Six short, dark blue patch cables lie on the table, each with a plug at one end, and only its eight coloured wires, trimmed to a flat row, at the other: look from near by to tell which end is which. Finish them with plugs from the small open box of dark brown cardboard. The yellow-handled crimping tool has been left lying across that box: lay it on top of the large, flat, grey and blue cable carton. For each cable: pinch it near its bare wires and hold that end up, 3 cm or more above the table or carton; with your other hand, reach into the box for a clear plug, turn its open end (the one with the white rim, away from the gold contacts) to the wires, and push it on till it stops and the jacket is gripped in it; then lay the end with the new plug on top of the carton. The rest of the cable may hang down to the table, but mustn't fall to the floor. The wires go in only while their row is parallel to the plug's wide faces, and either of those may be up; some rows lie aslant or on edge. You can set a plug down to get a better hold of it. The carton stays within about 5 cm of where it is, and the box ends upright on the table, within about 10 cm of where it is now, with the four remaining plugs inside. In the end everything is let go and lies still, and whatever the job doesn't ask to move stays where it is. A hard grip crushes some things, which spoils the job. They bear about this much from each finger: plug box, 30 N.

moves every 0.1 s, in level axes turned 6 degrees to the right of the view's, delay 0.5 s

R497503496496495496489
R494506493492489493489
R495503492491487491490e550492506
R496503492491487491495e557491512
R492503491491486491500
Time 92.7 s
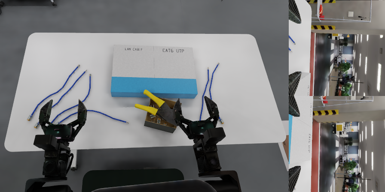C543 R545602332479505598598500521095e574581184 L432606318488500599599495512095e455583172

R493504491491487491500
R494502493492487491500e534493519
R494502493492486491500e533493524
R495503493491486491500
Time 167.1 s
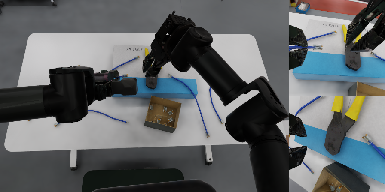C543 R502615350466592480542496410021e569547290 L477614344521576562520558421005e403533262

R531506512507494492500 L508512517494498493497
R533505513508492492500 L509516516494499493497
R531504512507493493500 L507517514495499494497
R532504512507494493500 L504519511497499496497
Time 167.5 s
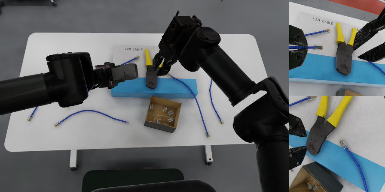C543 R515617356479597488552501414021e573546290 L481616353532579553528546415005e406535264

R532504514509493492500 L504521508
R531504512508493492500e517490500 L503521505
R530505511507493492500e516488500 L503513501
R534504513508492491500 L501505499
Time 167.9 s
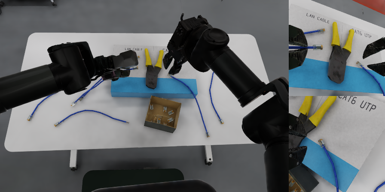C543 R528619361490599497560504420021e579545289 L484622359539579547533536413005e411538267

R533504512507493492500 L501501499
R532504511507494493500
R533505513508493492500
R531505511507493492500
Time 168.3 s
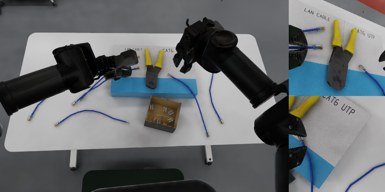C543 R539621366500600509568507427021e585543289 L486628362540579547535534413005e415541268

R530505511507493492500
R532505512508493492500
R532505511507494493500
R531509510506494493500
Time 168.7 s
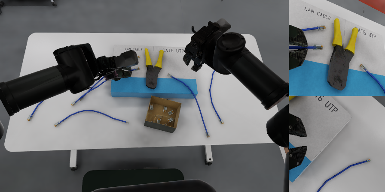C543 R553623372509597521576507436021e591541287 L486628362540579547535534413005e415542268

R531514511507493493500
R531515510506494493500
R523511504503497495500
R516511504502498497500
